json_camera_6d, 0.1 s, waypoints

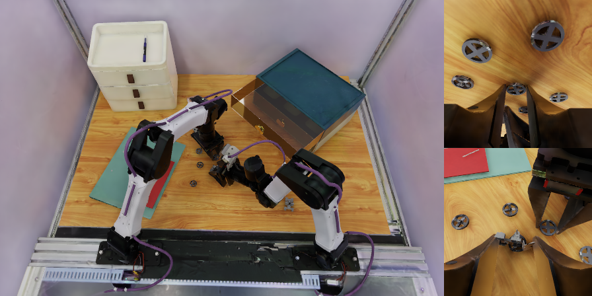R -24 73 1032, -83 -32 47, 52 -74 42, 45. L -30 25 1081, 2 50 86, 79 -54 30, 24. Camera 957, -1 -51 -86
{"right": {"position": [-0.024, 0.073, 1.032], "rotation": [-0.211, -0.589, -0.780, 0.523, -0.742, 0.419], "gripper": 0.045}, "left": {"position": [-0.030, 0.025, 1.081], "rotation": [-0.616, -0.676, 0.405, 0.788, -0.538, 0.299], "gripper": 0.024}}

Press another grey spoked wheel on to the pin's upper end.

{"right": {"position": [-0.024, 0.073, 1.032], "rotation": [-0.211, -0.591, -0.779, 0.518, -0.743, 0.424], "gripper": 0.039}, "left": {"position": [-0.030, 0.024, 1.079], "rotation": [-0.614, -0.681, 0.400, 0.789, -0.538, 0.295], "gripper": 0.017}}
